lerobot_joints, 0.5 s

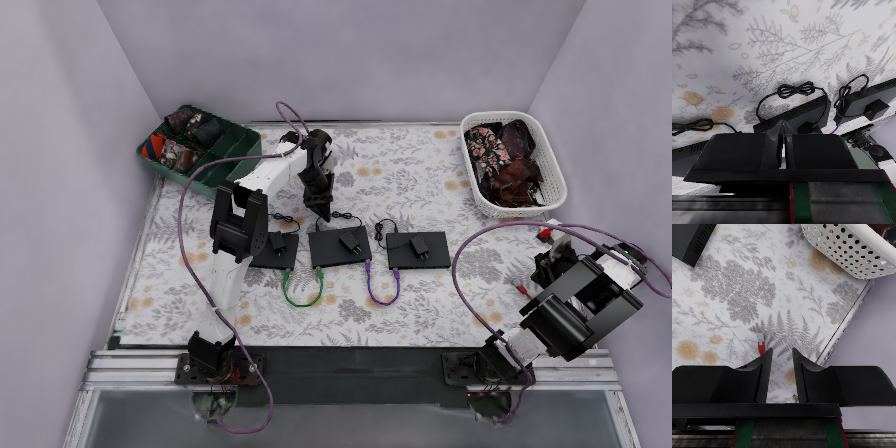R joints -55 83 46 -45 -43 -86, 214 -456 57, 62 31 -73, 53 -84 10, 30. L joints -25 136 119 -67 17 -19, 387 61 47, -3 -31 -95, -11 -94 31, 0. Camera -188 19 950, 52 2 -85, 0 -100 -2
{"right_j1.pos": -55.3, "right_j2.pos": 82.8, "right_j3.pos": 45.6, "right_j4.pos": -45.1, "right_j5.pos": -42.8, "right_j6.pos": -86.4, "right_grip.pos": 32, "left_j1.pos": -25.0, "left_j2.pos": 136.3, "left_j3.pos": 118.6, "left_j4.pos": -66.7, "left_j5.pos": 16.8, "left_j6.pos": -18.8, "left_grip.pos": 0}

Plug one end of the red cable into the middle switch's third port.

{"right_j1.pos": -56.1, "right_j2.pos": 83.7, "right_j3.pos": 43.9, "right_j4.pos": -49.5, "right_j5.pos": -45.2, "right_j6.pos": -87.7, "right_grip.pos": 32, "left_j1.pos": -25.0, "left_j2.pos": 136.4, "left_j3.pos": 119.2, "left_j4.pos": -67.2, "left_j5.pos": 17.0, "left_j6.pos": -18.9, "left_grip.pos": 0}
